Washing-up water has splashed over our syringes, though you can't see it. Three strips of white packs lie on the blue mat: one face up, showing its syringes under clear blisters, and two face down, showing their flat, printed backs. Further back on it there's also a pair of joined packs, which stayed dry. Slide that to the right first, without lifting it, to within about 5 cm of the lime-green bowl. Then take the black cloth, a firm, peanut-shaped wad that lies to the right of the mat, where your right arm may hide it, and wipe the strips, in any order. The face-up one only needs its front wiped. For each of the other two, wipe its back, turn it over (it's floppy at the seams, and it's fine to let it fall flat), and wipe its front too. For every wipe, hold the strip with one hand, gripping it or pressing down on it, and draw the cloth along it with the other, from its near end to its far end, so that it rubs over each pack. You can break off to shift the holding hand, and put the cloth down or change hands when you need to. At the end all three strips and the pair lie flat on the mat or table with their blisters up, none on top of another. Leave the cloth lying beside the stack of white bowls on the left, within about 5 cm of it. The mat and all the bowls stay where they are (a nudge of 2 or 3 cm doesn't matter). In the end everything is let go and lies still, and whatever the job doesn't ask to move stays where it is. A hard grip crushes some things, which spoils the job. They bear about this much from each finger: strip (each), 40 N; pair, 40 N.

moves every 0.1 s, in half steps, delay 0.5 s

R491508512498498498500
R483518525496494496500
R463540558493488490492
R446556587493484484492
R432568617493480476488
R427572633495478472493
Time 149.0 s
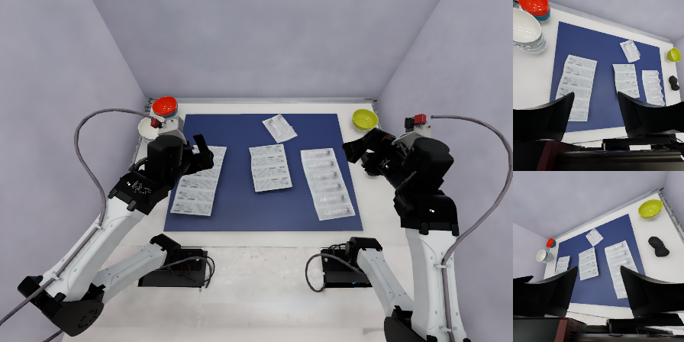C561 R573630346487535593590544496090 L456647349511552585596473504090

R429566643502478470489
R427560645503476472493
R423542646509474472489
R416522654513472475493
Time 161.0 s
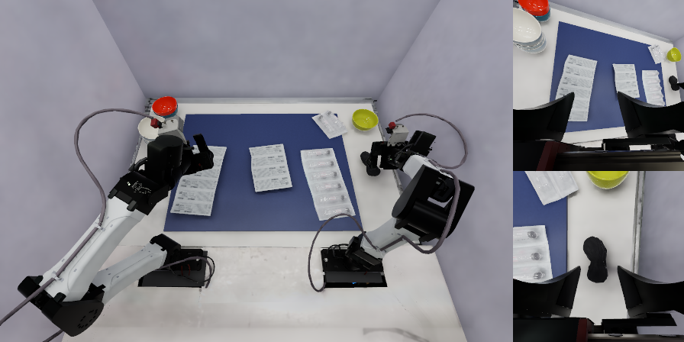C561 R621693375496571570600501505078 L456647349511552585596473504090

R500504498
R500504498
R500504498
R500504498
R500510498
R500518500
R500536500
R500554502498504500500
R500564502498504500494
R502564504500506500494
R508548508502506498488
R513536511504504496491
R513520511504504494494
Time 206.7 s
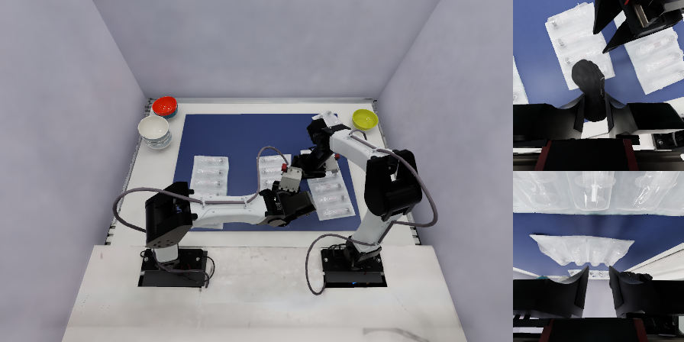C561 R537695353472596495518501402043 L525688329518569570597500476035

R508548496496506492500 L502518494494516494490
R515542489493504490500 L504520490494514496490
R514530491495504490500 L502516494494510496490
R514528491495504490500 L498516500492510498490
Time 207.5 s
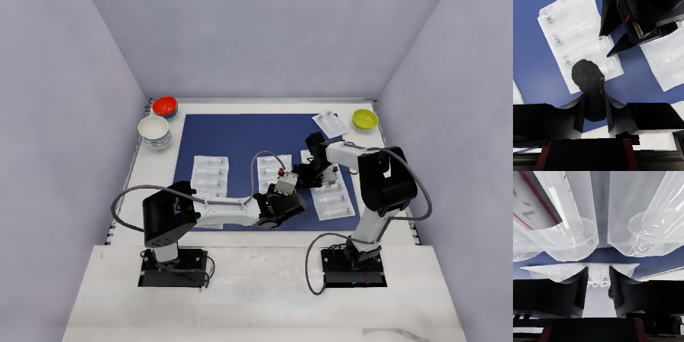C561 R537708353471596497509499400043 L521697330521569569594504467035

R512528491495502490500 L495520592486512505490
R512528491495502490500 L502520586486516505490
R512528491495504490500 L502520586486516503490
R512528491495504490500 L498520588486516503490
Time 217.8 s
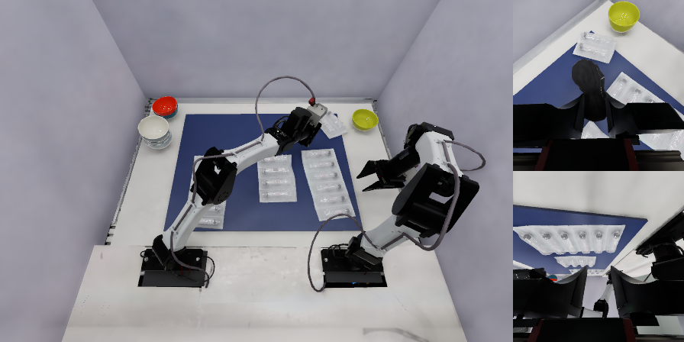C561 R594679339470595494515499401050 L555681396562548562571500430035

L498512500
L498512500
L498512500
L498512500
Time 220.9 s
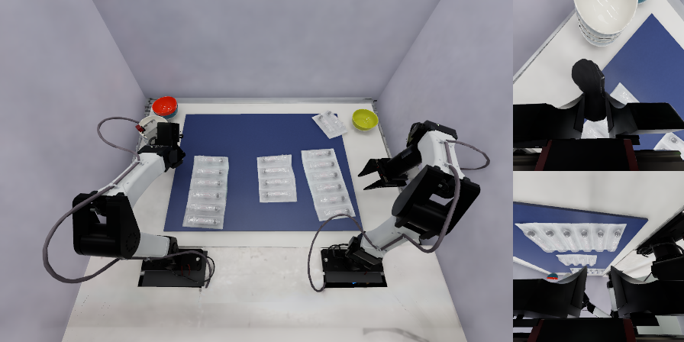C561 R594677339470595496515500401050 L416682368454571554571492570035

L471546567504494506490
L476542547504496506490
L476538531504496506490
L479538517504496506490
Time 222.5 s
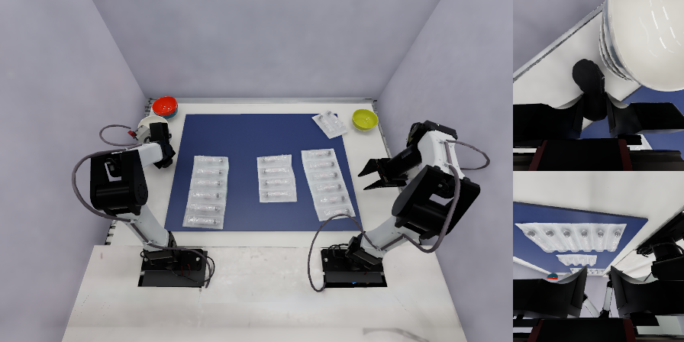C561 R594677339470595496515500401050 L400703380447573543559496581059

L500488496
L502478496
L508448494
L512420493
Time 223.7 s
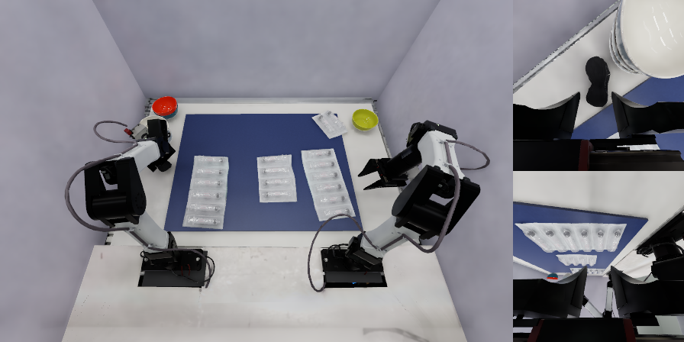C561 R594677339470595496515500401050 L403690373444573539558501581067

L508472494
L508470502506498498500
L510468506508500498500
L508472506508500498500
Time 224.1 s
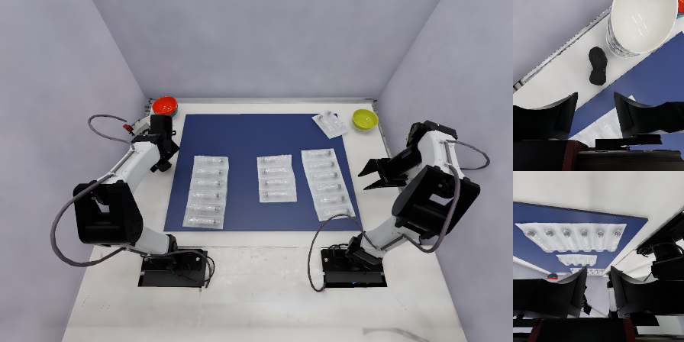C561 R594677339470595496515500401050 L410681366444574539559502581075

L504480502506500498500
L502492500
hold
L500504500
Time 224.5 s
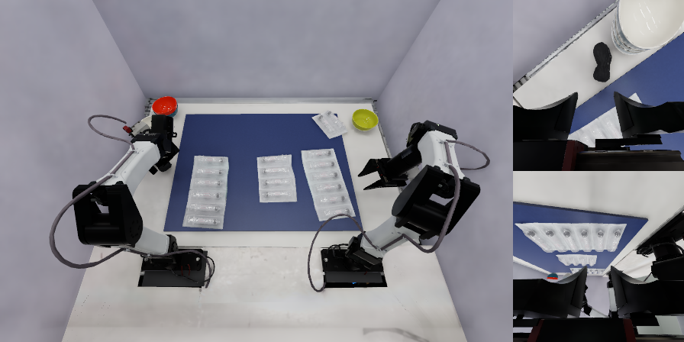C561 R594677339470595496515500401050 L410680365444574537557503582075

hold
hold
hold
hold
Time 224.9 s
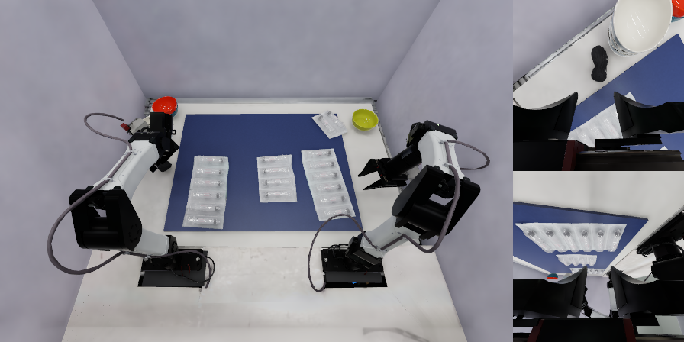C561 R594677339470595496515500401050 L411677365444573539557500582075

hold
hold
hold
hold
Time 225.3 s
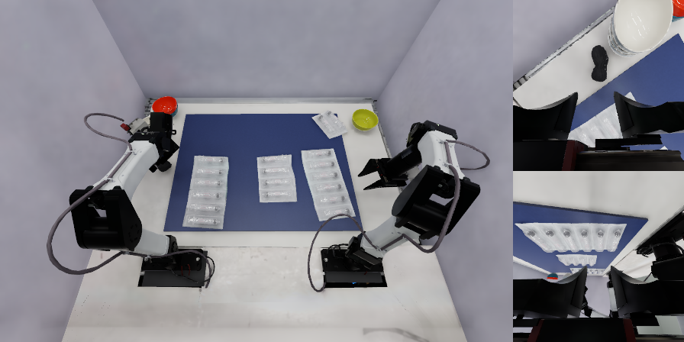C561 R594677339470595496515500401050 L411677365444573539557500582075

hold
hold
hold
hold
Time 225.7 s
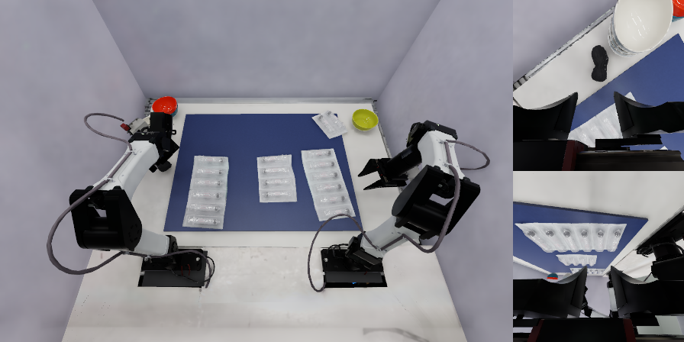C561 R594677339470595496515500401050 L411677365444573539557500582075

hold
hold
hold
hold
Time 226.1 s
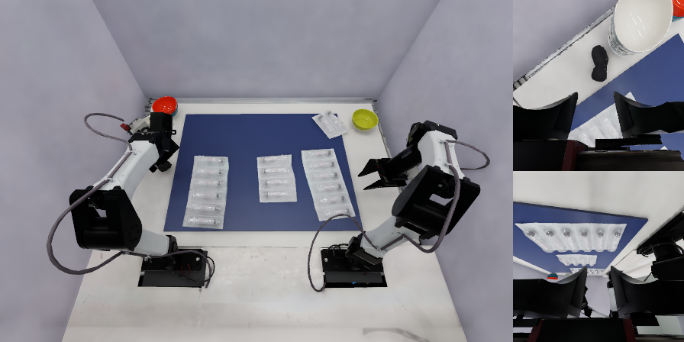C561 R594677339470595496515500401050 L411677365444573539557500582075

done
